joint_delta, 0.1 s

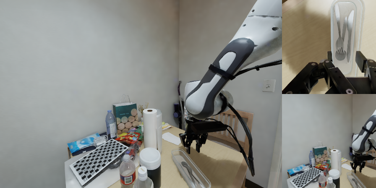R joints -3 14 -5 -137 3 151 19, 496 -78 141, 0 -1 -100, 47 88 -1, 48. Camera 259 403 510, 80 -58 -15, -59 -80 -4

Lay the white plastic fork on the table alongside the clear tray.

R495588515533529553500501
